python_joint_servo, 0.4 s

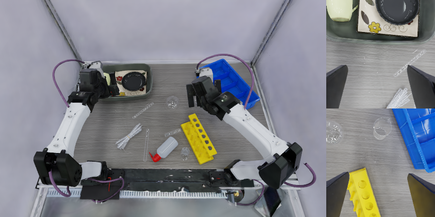R joints 36 75 74 -45 29 16, 310 -166 241, 78 -3 -62, 8 -99 15, 86. L joints -4 73 66 -31 -2 -12, 364 281 226, 79 -1 -61, 9 -99 14, 86. Camera -171 -10 951, 51 3 -86, 1 -100 -2
right.servo_j([0.634, 1.311, 1.288, -0.777, 0.513, 0.279])
right.gripper.move(0.086)
left.servo_j([-0.068, 1.271, 1.157, -0.540, -0.033, -0.204])
left.gripper.move(0.086)

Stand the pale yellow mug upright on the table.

right.servo_j([0.689, 1.361, 1.385, -0.879, 0.441, 0.167])
left.servo_j([-0.018, 1.521, 1.354, -0.539, -0.087, -0.099])
